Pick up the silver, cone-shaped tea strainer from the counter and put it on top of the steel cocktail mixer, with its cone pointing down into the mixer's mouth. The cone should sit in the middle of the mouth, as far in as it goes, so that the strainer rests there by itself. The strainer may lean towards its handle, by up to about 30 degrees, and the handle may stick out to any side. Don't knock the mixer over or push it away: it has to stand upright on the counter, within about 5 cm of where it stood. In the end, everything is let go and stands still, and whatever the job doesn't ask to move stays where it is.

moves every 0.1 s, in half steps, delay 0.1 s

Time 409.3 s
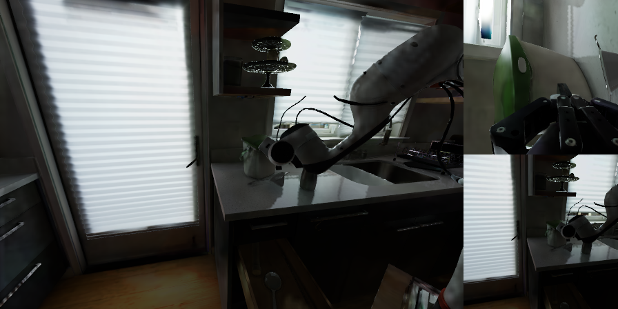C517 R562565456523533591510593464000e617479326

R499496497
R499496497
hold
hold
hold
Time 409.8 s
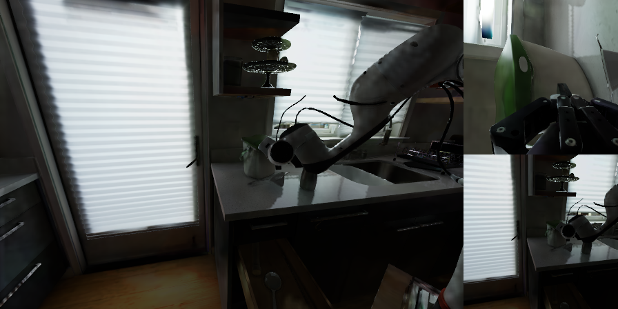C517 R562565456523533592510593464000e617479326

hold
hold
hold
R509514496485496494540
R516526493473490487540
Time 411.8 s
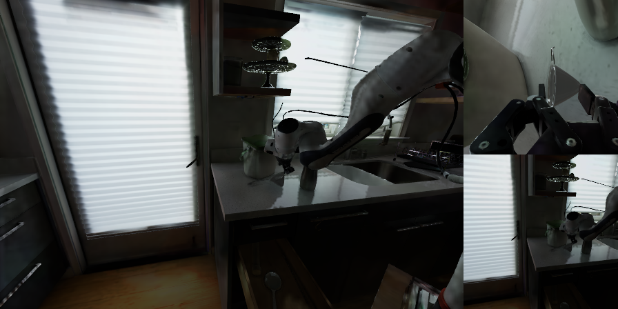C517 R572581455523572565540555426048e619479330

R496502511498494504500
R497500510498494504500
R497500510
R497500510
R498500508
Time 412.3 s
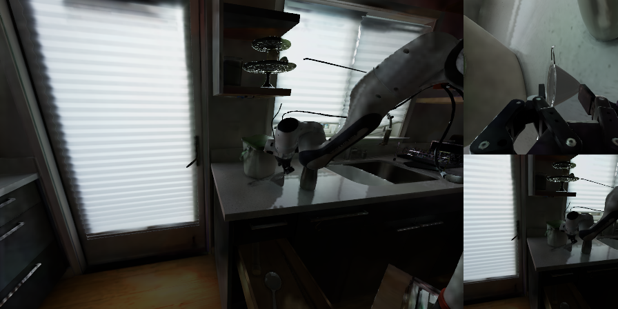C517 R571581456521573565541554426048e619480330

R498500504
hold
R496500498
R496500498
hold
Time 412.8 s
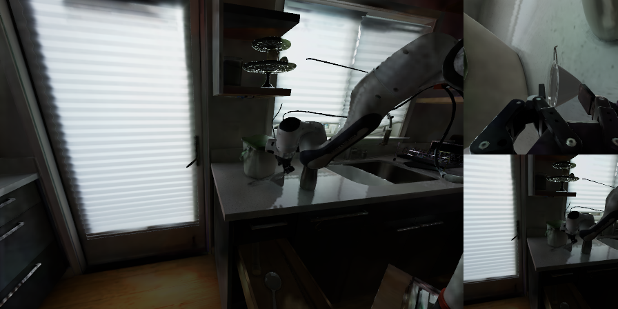C517 R571581456520573565541554427048e619480331

hold
hold
hold
R518506512
R535512524502500501500
R546520537
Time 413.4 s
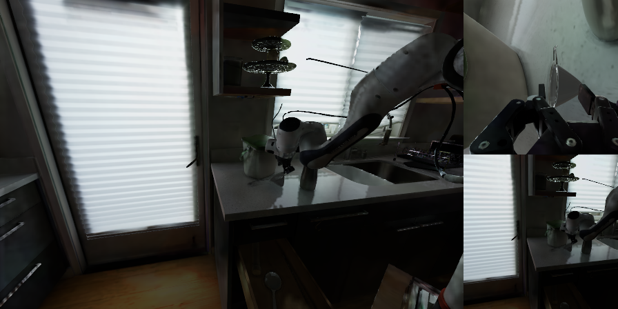C517 R573582457520573565540554426048e619480332

R550526546504496502500
R545532550504494500500
R539536553504494500500
R528540552504496500500
R520540550
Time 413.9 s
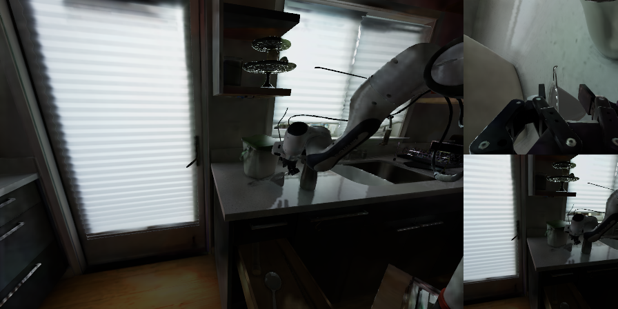C517 R582588466518574565542554427048e619482338

R512532541504498502500
R506528535505498503482
R503522531505498503482
R503518527505500503485
R504516523505500503495
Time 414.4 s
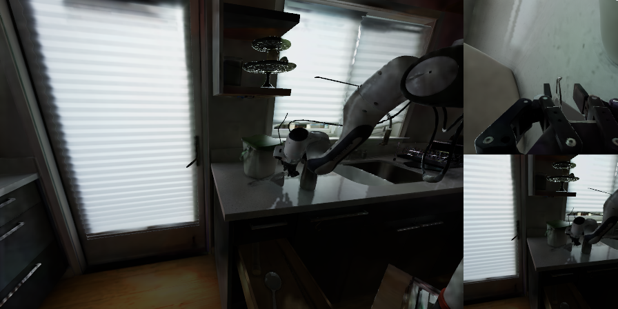C517 R584593471517574565543554428030e617485343

R503514520
R504512518
R504512518
R504512518
R503508515
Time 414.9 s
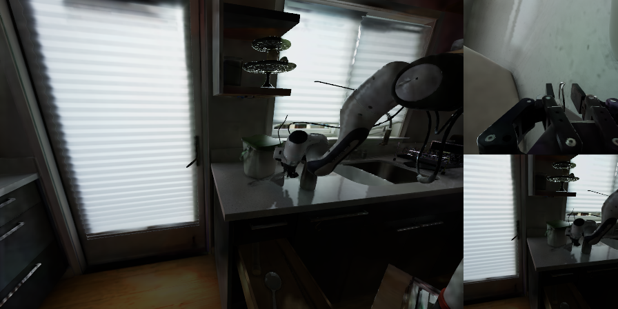C517 R584596474516574566543555428030e616487346

R501504510
R501500507
R500498504
hold
hold
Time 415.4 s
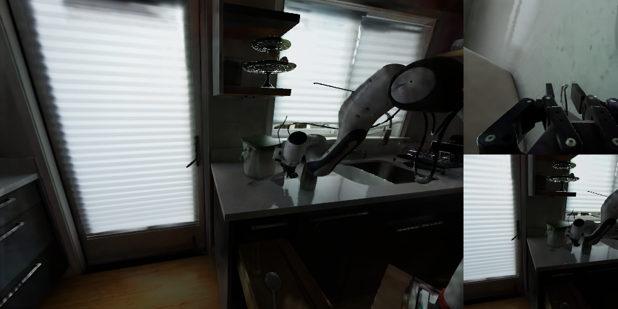C517 R584597475516573566543555428030e616488347

hold
hold
hold
hold
hold
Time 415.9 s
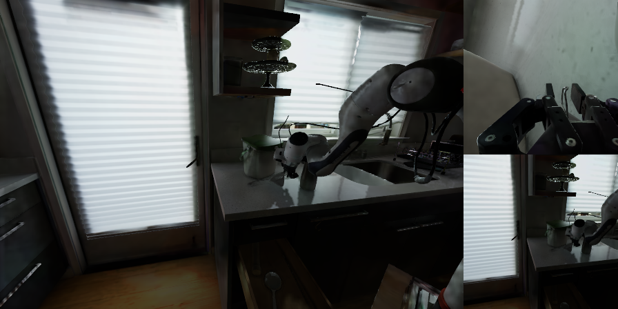C517 R585597475516572567542557429030e616488347

hold
hold
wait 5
R502502501
R503504504
R503504504500500500470
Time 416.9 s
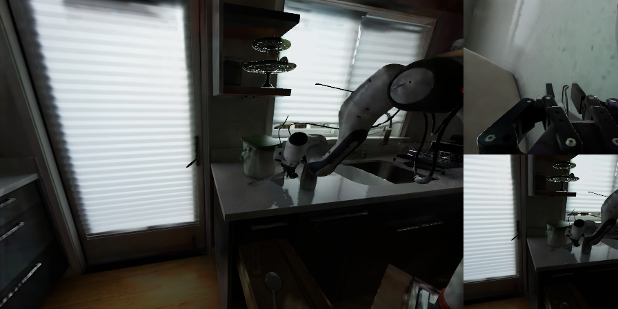C517 R584597475516572567542557429030e616488347

R501502503500500500470
R501502503500500500473
R499500502500500500483
R499500502500500500493
hold
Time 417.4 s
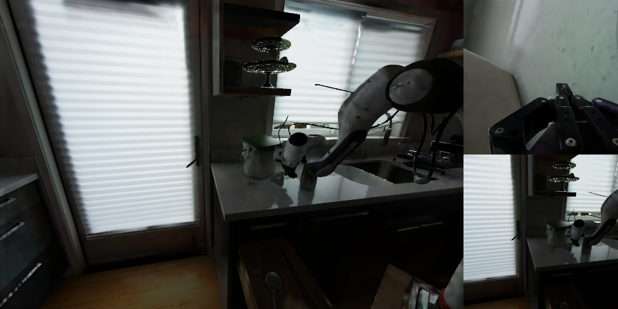C517 R584597475516572567542556429003e616488347

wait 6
R500480475
R500458450
R504428422
R509402396
R526382382
R539372375
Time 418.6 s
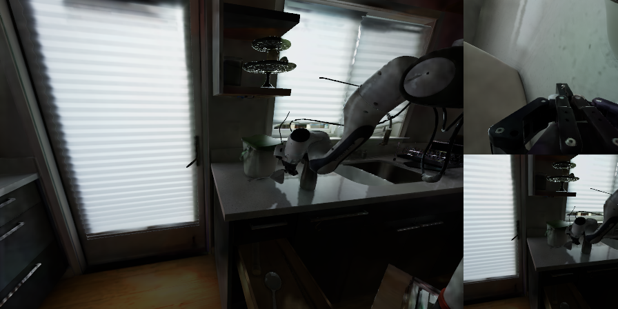C517 R583587469515571568541558430003e620483339

R538406398
R548410405499502497497
R554412411502502496497
R555418425514508499497
R553424433528514499497
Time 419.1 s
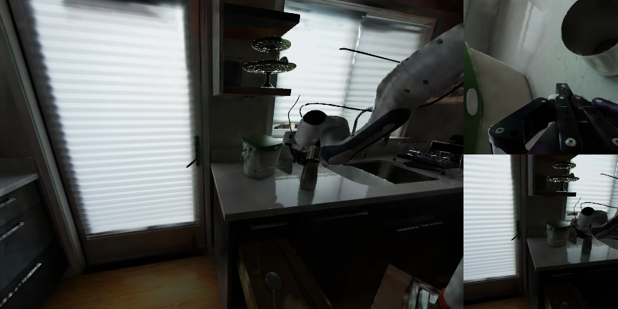C517 R589568458516569571540561432003e628477321

R553432445537518500497
R554440452542520503497
R555442462545522504497
R557442467548522504497
R560442474548524504497
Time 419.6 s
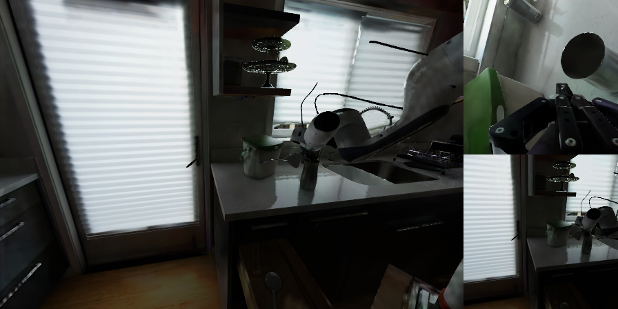C517 R598556453525546585532579448003e634475309

R561442476548522504497
R564446483550522505497
R567450486550522505497
R567460491547520505497
R560470494541518504497
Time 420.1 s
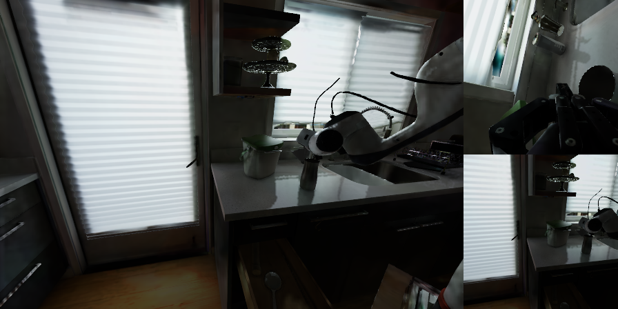C517 R607548453535522591524592469003e634475306

R553478495535514503497
R537486495524510502497
R530494496521508500497
R526498498519508499497
R527502501519508499497
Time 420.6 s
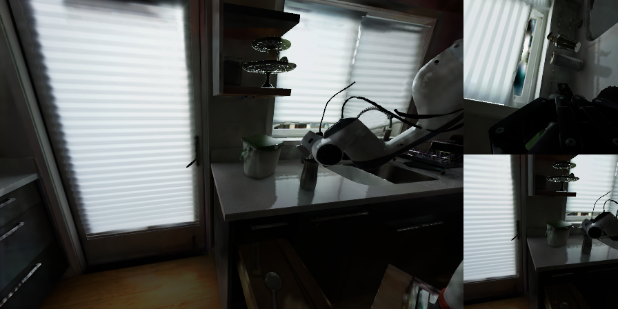C517 R614545454540508591521596483003e633475307

R527504501516508500497
R527504501516508500497
R526502503516508500497
R522502501514506499497
R515502497510504499497
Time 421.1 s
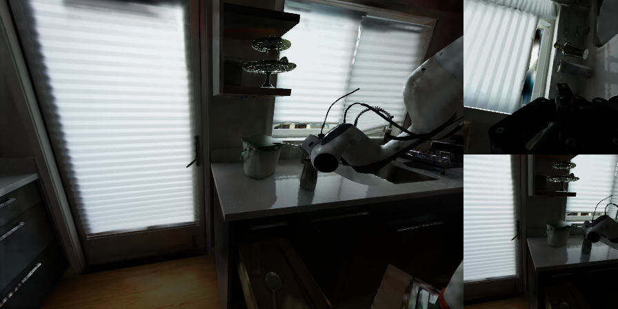C517 R617546456544500590519598491003e631475310

R512500495506504497497
R510496494
R508496493
R508496493
R508498493
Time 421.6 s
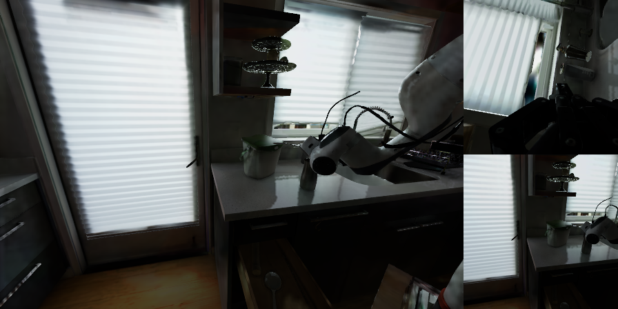C517 R618545456545498589520598493003e630475312

R506500494
R505502496
R502500496
hold
hold
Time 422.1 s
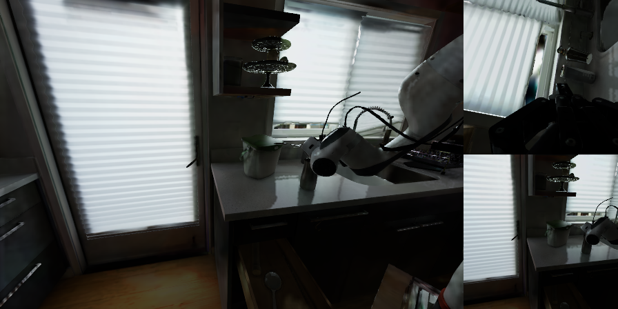C517 R619546455546497589520598493003e630475312

hold
R522506501
R546514503499498502497
R551534503
R545548502
R526552503495500504497
R510552503494500503497
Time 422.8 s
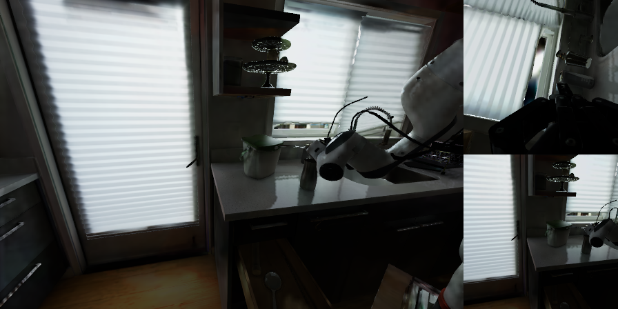C517 R626551455546496589520598494003e630475313

R503546506
R502540508
R502532508
R503528506
R503526506
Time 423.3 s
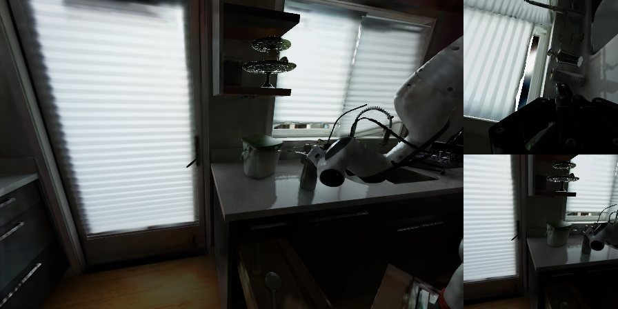C517 R626557455545498589519598492003e629476316

R502520505
R502520505
R500518504
R500514504
R500510504
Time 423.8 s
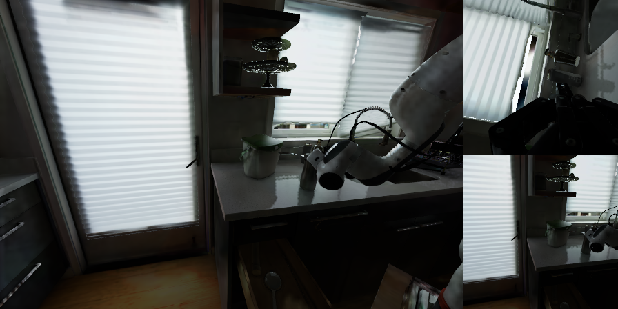C517 R626560455546499589519598492003e628476319

R498506504
R498504504
R498502504
R498502504
R498502504
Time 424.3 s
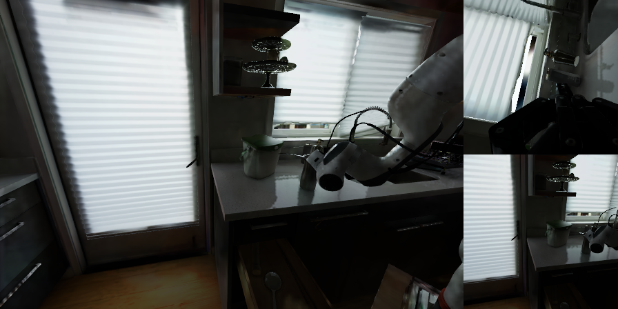C517 R626561455546498589519598492003e628476319

hold
hold
hold
hold
hold
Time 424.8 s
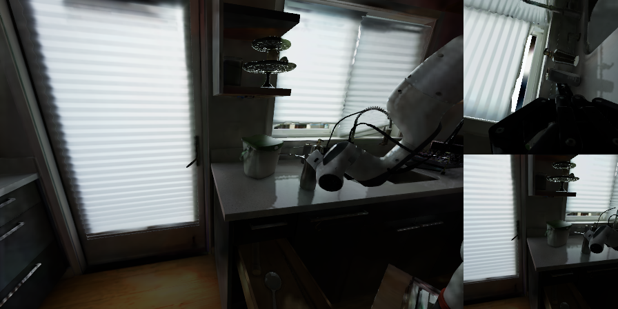C517 R626561456546498589519598492003e628476320

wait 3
R501500498500500500540
R501502498500500500540
R493500480500500500539
R486500463500500500529
R480490437500500500520
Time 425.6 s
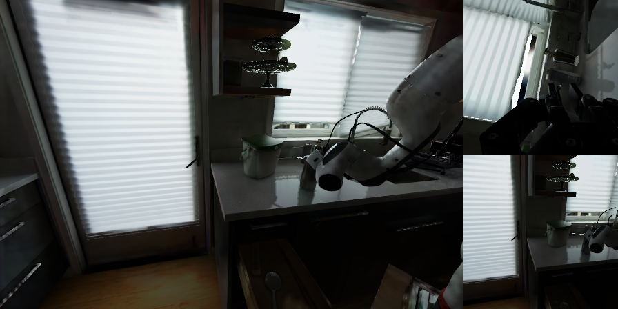C517 R625561456545498589520598492033e628476318

R479478413500500500510
R481470405
R484432400
R488402397
R495414417
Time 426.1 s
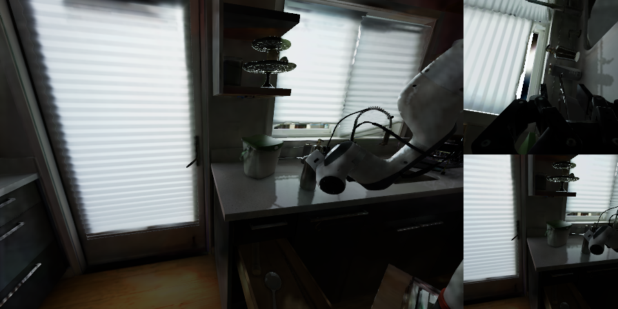C517 R620555445545498589518598494044e631475310

R501442436
R506478455495502497500
R507500470493502496500
R504508477493502496500
R501508482493502496500
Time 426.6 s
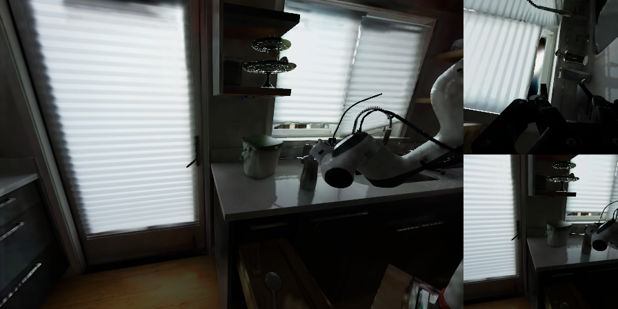C517 R620547439545496589518598495044e636476298

R501504485495500497500
R501500489
R504498493
R505498498
R504498500
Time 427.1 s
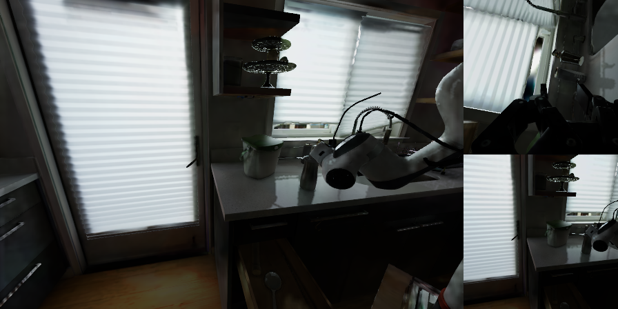C517 R620548437545498589520598492044e637476296

R504500502
R503500504
hold
hold
hold
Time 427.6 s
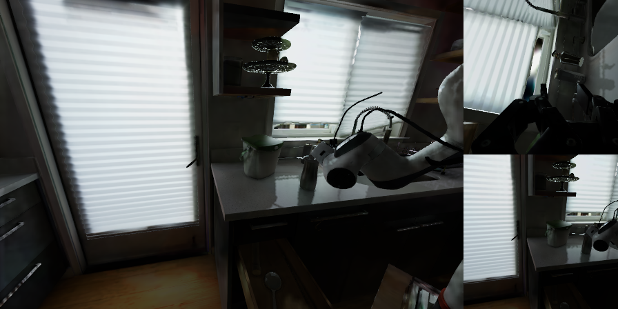C517 R620548437545498589520598492044e637476295

hold
hold
hold
hold
hold
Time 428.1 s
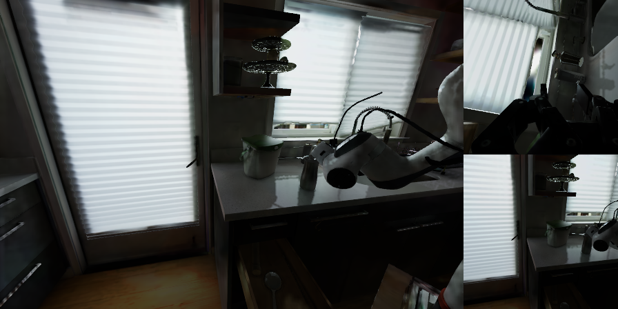C517 R620548437545498589520598492044e637476295

hold
hold
hold
hold
hold
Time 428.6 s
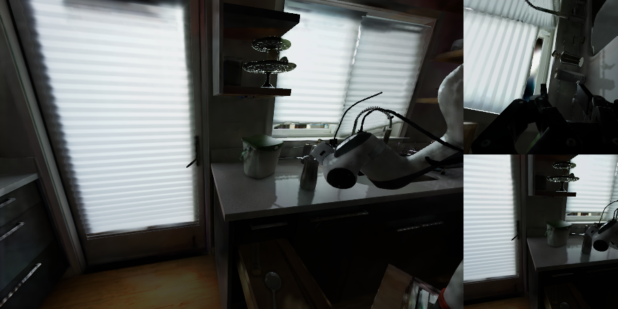C517 R620548437545498589520598492044e637476295

done
